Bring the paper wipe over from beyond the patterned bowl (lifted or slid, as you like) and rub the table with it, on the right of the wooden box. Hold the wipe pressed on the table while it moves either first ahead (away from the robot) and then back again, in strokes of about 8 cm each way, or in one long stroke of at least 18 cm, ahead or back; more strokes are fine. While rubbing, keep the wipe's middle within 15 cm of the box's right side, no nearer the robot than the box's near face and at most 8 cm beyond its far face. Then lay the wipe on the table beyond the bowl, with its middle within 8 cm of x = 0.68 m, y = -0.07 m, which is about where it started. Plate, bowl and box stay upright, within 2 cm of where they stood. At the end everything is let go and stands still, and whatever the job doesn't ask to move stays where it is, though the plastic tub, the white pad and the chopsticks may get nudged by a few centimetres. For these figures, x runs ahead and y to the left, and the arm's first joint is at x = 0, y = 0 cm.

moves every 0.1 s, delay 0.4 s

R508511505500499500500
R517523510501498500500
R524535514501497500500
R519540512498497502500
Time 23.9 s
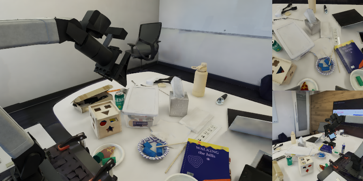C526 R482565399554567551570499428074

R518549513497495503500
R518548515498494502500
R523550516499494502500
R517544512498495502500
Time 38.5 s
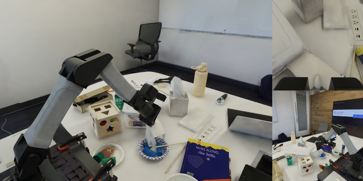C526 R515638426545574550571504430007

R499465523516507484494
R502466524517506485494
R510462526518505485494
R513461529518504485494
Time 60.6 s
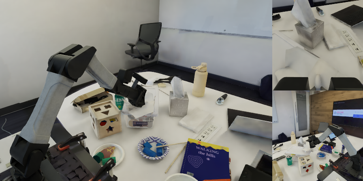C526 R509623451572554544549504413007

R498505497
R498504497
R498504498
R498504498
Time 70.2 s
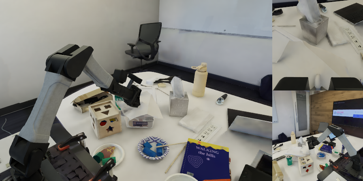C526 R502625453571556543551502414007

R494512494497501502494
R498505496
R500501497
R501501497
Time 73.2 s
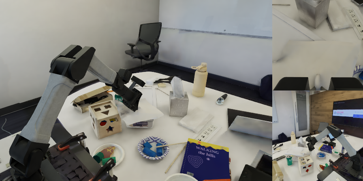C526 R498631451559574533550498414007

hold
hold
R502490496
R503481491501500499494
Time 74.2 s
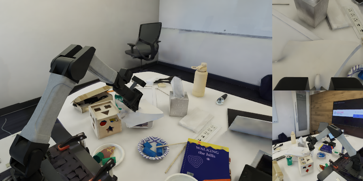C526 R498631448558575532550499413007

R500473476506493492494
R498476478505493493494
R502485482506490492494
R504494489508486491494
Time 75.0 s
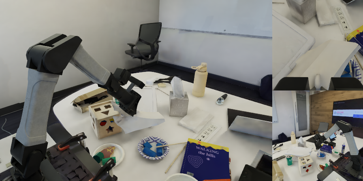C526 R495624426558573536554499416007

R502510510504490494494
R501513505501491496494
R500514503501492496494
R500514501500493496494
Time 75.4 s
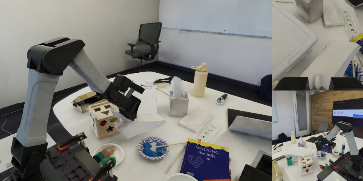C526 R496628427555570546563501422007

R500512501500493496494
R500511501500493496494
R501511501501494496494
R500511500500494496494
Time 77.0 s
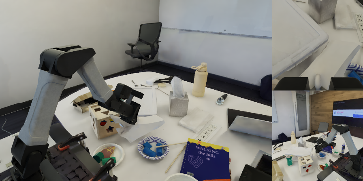C526 R496636430551566555573500432007

hold
hold
R497510503
R495519507499501502494
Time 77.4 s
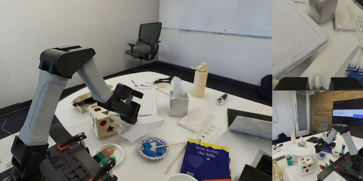C526 R497636430551566555574500432007

R494525510498501502494
R495524514
R498516521500501498494
R503509526503502496494
R506507526504503495494
R506509524503504496494
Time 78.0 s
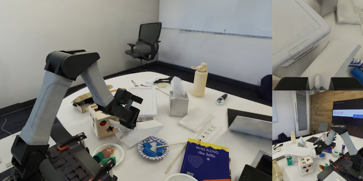C526 R493646428547571552575499433007

R505513520502504496494
R504514518502504497494
R505506516503504497494
R507503516504504497494
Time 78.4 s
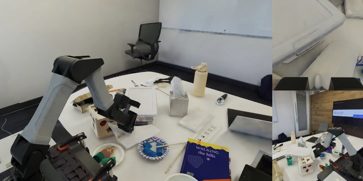C526 R492653433548571552576497435007

R508500517504504496494
R508501518504504496494
R506499516504503497494
R505498515504503497494
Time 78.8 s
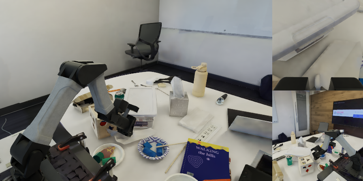C526 R490660434548572550576494435007

R506498514504503497494
R505500514503503497494
R504503513503503498494
R503505511502503499494
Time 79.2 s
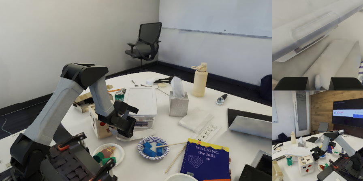C526 R491662435550571550575493434007

R501505509
R500505506
R499505505
R498505504
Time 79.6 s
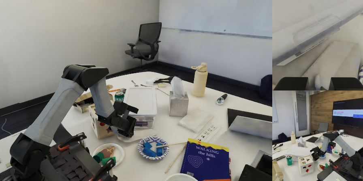C526 R492663437552568551575493434007

R498505504
R498505504
R498505502
R496505499
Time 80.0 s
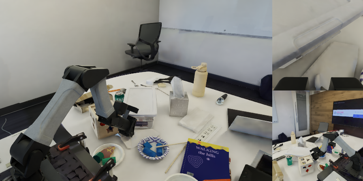C526 R493663438553568551574492434007

R496505497
R496505497
R496505497
R496505497
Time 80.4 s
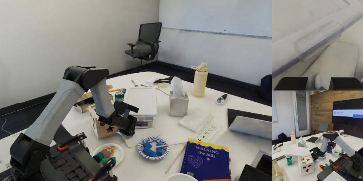C526 R493663440554567551573493432007

R496504497
R496504497
R496504497
R496504497
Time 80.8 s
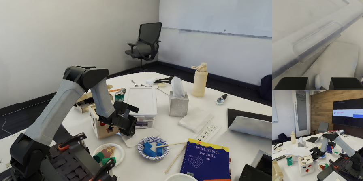C526 R493663440555567551572493431007

R491501494500497499494
R486497490501494498494
R480497487502491497494
R475498484502489497494
R472498484501487497494
R470499484501485497494
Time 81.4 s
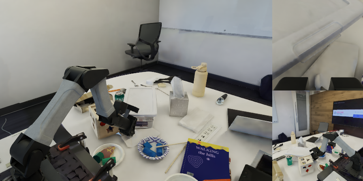C526 R493663439555566552572493431007

R469499484500485497494
R469498484500484497494
R482505490499489498494
R495511496498494499494
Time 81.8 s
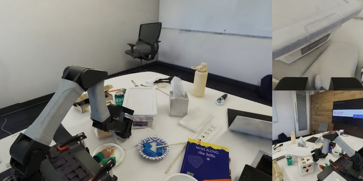C526 R488662436555560559576493436007

R506513501498498500494
R512513503498501500494
R516513501496502501494
R517514497495504502494
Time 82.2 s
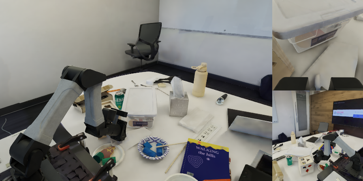C526 R483662434552557564581492441007

R518514493493506502494
R521514493494507502494
R523514492494508502494
R524514491494509503494
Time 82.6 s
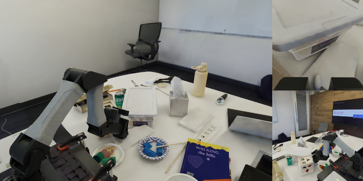C526 R486662440553554566580493441007

R525514490494510503494
R526514489494511502494
R526514488493511502494
R526514487493511501494
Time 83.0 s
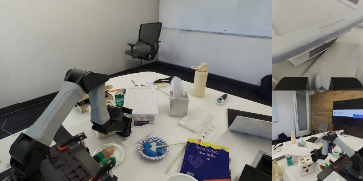C526 R490662443554554564579493439006

R518512485493509501494
R511511483494507501494
R499511478494503501494
R491511475493500501494
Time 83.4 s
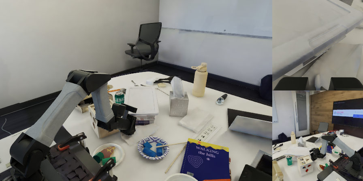C526 R497662446558555560574494433006

R484511472493497501494
R478511469493495501494
R474511468492493501494
R470511470491491502494
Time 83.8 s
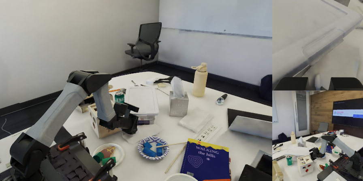C526 R498662446559555559573495432007

R467511473491489502494
R465511475491488502494
R463511476491487503494
R462510476491486503494
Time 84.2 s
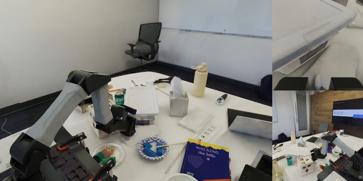C526 R494662442560552561574494433007

R466505476491487504494
R470499477492488504494
R478499481492491504494
R486499487494493502494
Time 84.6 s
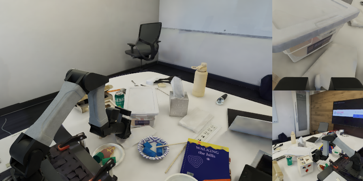C526 R488662439557551564577493437007

R497506493494496501494
R504512495495498501494
R510513498495500501494
R516514500495502501494
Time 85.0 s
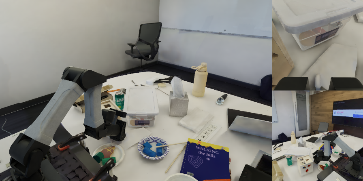C526 R482662435551555566582493443006

R517515498494503502494
R519515494493505502494
R520515490492506503494
R522515488492507503494
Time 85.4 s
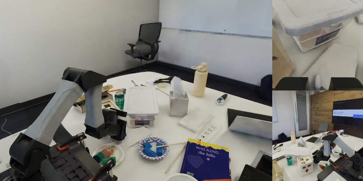C526 R484662438551553567582493443006

R523515487493508503494
R525515486493509503494
R526514486493510502494
R528515486492510502494
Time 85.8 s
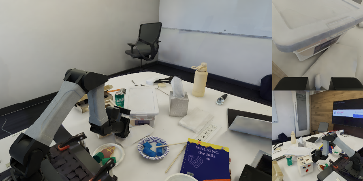C526 R488662442552553566581493441006

R528515486492511501494
R528515485492511501494
R528515485493511501494
R528514484493511501494
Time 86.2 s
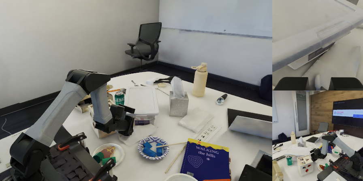C526 R493662445555554564578495438006

R528515483493511501494
R528515483492511501494
R521513482493509501494
R512511480493507501494
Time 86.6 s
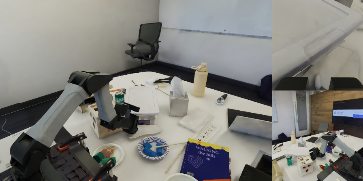C526 R500662448558554560574495433006

R499511475493503501494
R491511472493501500494
R483511469493499500494
R477511467492496501494
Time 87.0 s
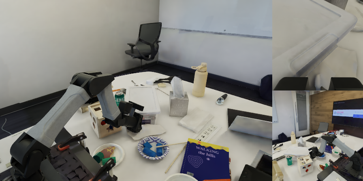C526 R504662449561555557571495430006

R473512467491495502494
R469512470490493502494
R467512472490491502494
R465512474490490502494
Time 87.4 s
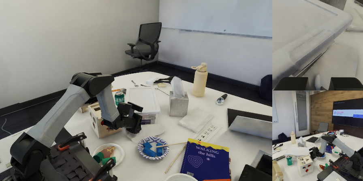C526 R503662447562553559571496429006

R471512477491491502494
R472511479491491503494
R472512480491491504494
R471511480491490504494
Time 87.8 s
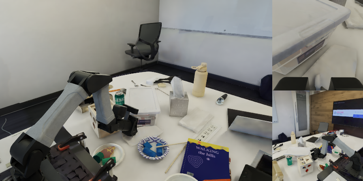C526 R496662442560552560573494432006

R473510482492491504494
R474504481492491504494
R474499480492490504494
R477499481492491504494
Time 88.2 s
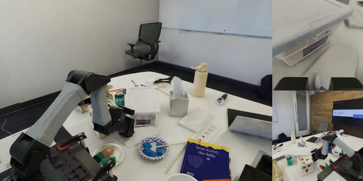C526 R492662441559552562575493435006

R484499486493493503494
R491500491494494502494
R492499491495495501494
R492499491495495502494
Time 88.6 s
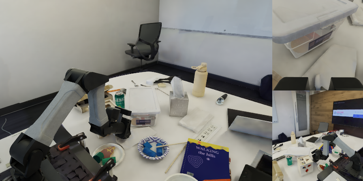C526 R487662437555555563579493439006

R492499491495495502494
R494499493496496501494
R498499496497498500494
R501499498
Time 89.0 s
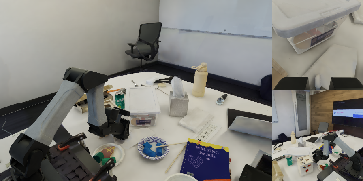C526 R486662437554555564579493440006

R502499498
R502498499
R503498499
R503498499
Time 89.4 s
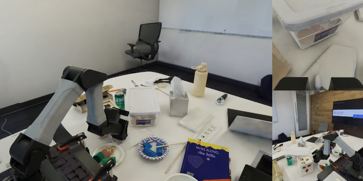C526 R484662435550559564582492443006

R503498500
R503498500
R502498500
R502498500
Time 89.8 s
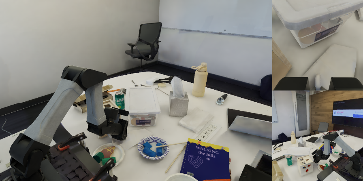C526 R484662435549559563582492444006

R502498501
R502499501
R502499501
R502498501
R502499501
R502499501
R501499502
R504491505503501499494
R506483509505501498494
R507476509512502502494
R506470511519502505494
R506464513525503507494
R508456518531504508494
R509444519530507505494
R511432519529510502494
R516421518523512498494
R520429522521509495494
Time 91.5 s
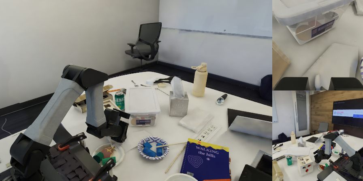C526 R482662430547560565580503440006

R523430517516510494494
R528434507507508494494
R532433497500507495494
R543437499499504494494
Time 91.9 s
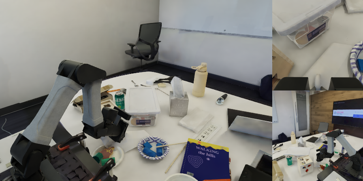C526 R481653428548556567574514435006

R549449501498500494494
R548462505497497494494
R547471507497493495494
R546472511499490495494
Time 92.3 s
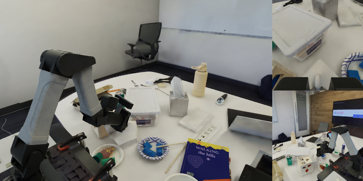C526 R488635426554555564570513430006

R551471516501489494494
R540475517503491493494
R538484517502490495494
R538493515501489496494
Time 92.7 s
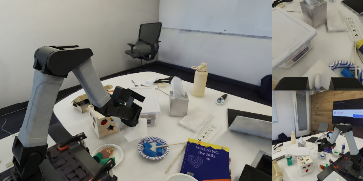C526 R501631423554561558570507429006

R547493516501488496494
R539488515503490495494
R540488519504489494494
R539492525504487494494
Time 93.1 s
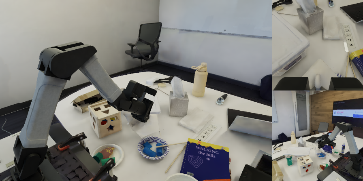C526 R512627423552561560573504432006

R543496530505486493494
R534495525505488494494
R529495522505490494494
R526494522506491494494
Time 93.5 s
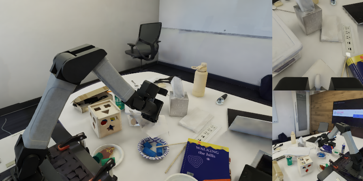C526 R523628424548563561577503437006

R527494526507491493494
R525493524507491493494
R523492521507493493494
R522490519507494493494
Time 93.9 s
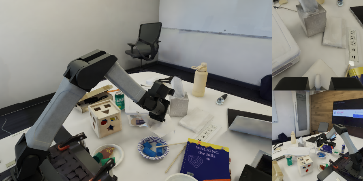C526 R530631429541564565583503445006

R522489518507494493494
R523489519507494493494
R523490519507495493494
R522490517507495493494
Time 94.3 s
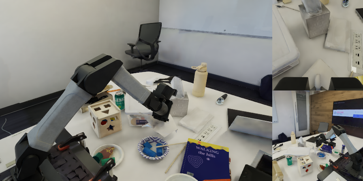C526 R533633432537564568586504449006

R518490515507496493494
R516489514507497493494
R516487513507498493494
R517487513507498492494
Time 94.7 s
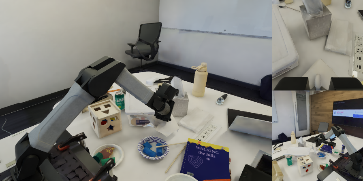C526 R535634434535563569588504452006

R517487513507498492494
R517487513507498492494
R516487512507498492494
R515486511506499492494
R513486509505499493494
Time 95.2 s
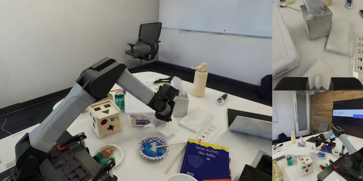C526 R535634434534563570588504453006

R510488507504500495494
R506493504502500497494
R502499501
hold
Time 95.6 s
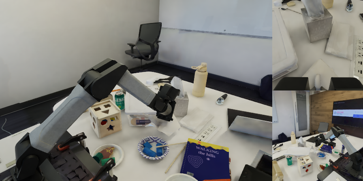C526 R538633436535559573589503454006

R499502499
R499502499
hold
hold
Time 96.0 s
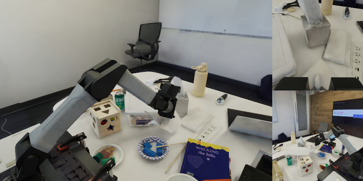C526 R540631438537556574589501455006

hold
R499501499
R499502499
R499502499
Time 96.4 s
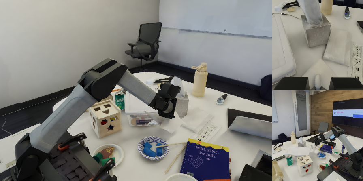C526 R540631438537556574589501455006

R496516501
R492530502
R490542504
R489547504
R496542507500502499494
R504535511501503499494
R516523514502505498494
R528509517503506497494
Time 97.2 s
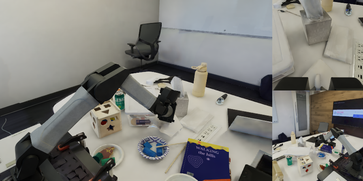C526 R539640438536557574589502455006

R533501517503507496494
R530504513502508499494
R516509504500507502494
R506519499498506505494
